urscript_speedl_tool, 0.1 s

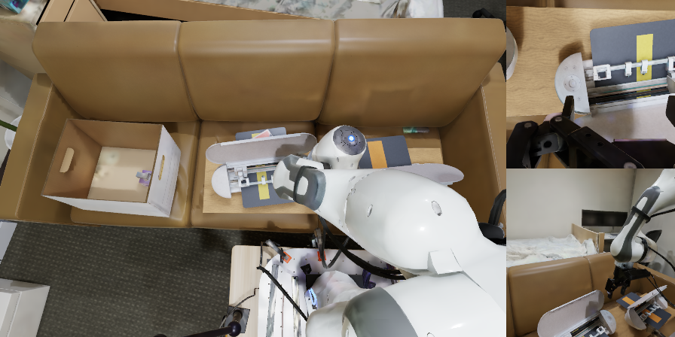R 136 875 213, -12 99 3, -99 -12 -1, 88. Camera 1242, -4 96 26, 100 4 0

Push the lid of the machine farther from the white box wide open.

speedl(in_tool([0.074, -0.280, -0.013, 0.12, 0.05, -0.05]), a=5)
rq_move(0)
